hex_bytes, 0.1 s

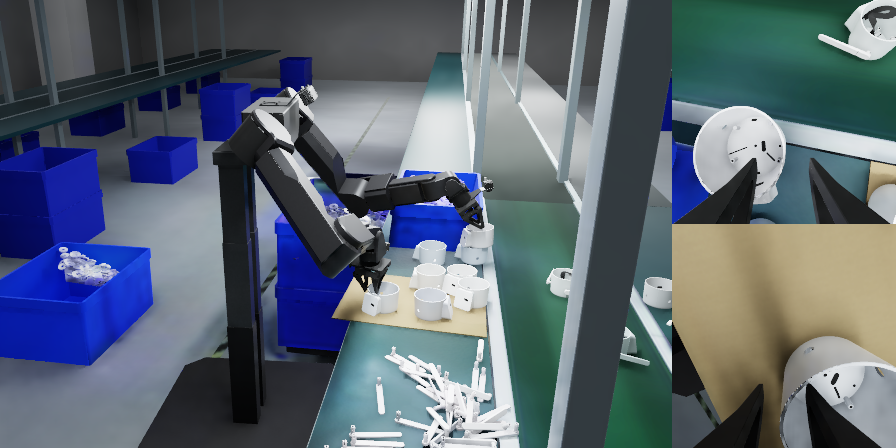R 99 774 1589, 7 99 13, 87 1 -49, 32. L 452 673 1851, 61 79 4, 2 3 -100, 40. Base. Camera 825, 0 34 94, 100 0 0

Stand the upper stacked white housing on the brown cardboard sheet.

800800800800800800ACE80280988280F7F680199F800800800
